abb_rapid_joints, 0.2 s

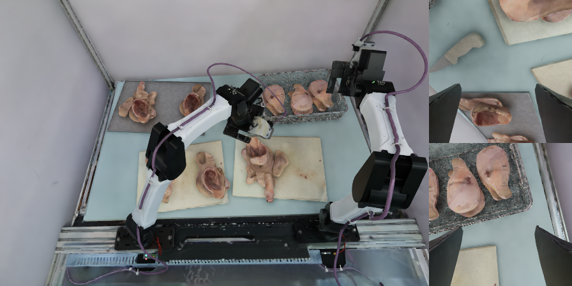R joints -12 85 79 -29 0 0, 419 -396 256, 80 -17 -57, -21 -98 0, 83. L joints -46 129 121 -63 0 75, 377 -40 128, 23 -25 -94, -82 47 -33, 83. Camera -200 16 931, 53 4 -85, -2 -100 -6
T_ROB_R: MoveAbsJ [-11.8,85.5,78.8,-28.9,0.0,-0.2], vmax, fine, tool0;
T_ROB_R: g_MoveTo 83.1;
T_ROB_L: MoveAbsJ [-46.2,129.3,121.0,-63.0,0.1,75.0], vmax, fine, tool0;
T_ROB_L: g_MoveTo 83.1;

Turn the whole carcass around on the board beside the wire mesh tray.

T_ROB_R: g_MoveTo 83.4;
T_ROB_L: MoveAbsJ [-50.9,133.0,123.7,-70.0,-0.5,84.4], vmax, fine, tool0;
T_ROB_L: g_MoveTo 83.4;
